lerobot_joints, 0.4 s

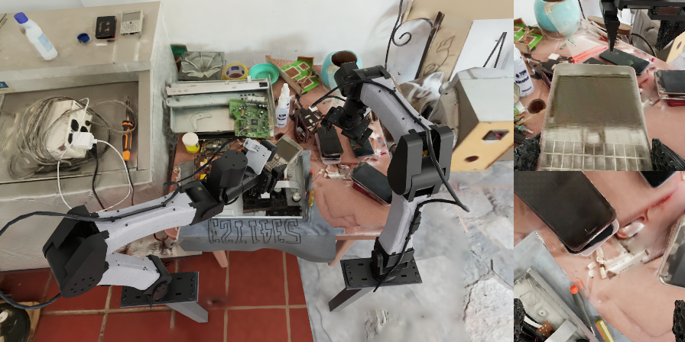R joints 9 108 100 -77 0 49, 366 -248 149, 7 1 -100, -64 -76 -5, 91. L joints -55 76 45 11 -7 -3, 258 -27 218, 63 -70 -33, -74 -67 1, 68. Camera -189 33 895, 53 -2 -85, -7 -100 -2
{"right_j1.pos": 9.4, "right_j2.pos": 108.3, "right_j3.pos": 99.6, "right_j4.pos": -77.0, "right_j5.pos": 0.4, "right_j6.pos": 49.3, "right_grip.pos": 97, "left_j1.pos": -54.9, "left_j2.pos": 75.9, "left_j3.pos": 44.8, "left_j4.pos": 11.5, "left_j5.pos": -7.1, "left_j6.pos": -2.7, "left_grip.pos": 73}

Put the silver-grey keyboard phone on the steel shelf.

{"right_j1.pos": -2.4, "right_j2.pos": 116.1, "right_j3.pos": 98.5, "right_j4.pos": -60.0, "right_j5.pos": -0.3, "right_j6.pos": 1.4, "right_grip.pos": 92, "left_j1.pos": -39.0, "left_j2.pos": 66.5, "left_j3.pos": 50.8, "left_j4.pos": -4.3, "left_j5.pos": -11.0, "left_j6.pos": -2.9, "left_grip.pos": 61}
